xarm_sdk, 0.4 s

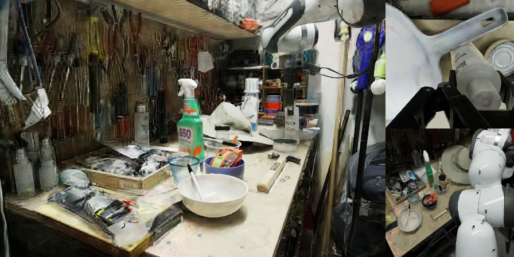R 441 -599 130, -6 -1 -100, 0 100 -1, 50. Camera 306 488 266, 46 -87 -19, -89 -46 -2
arm.set_servo_cartesian([441.3, -599.3, 130.5, -179.7, -3.3, -179.7])
arm.set_gripper_position(485)

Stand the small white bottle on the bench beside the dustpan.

arm.set_servo_cartesian([450.6, -598.9, 124.7, -180.3, -0.2, -179.7])
arm.set_gripper_position(96)
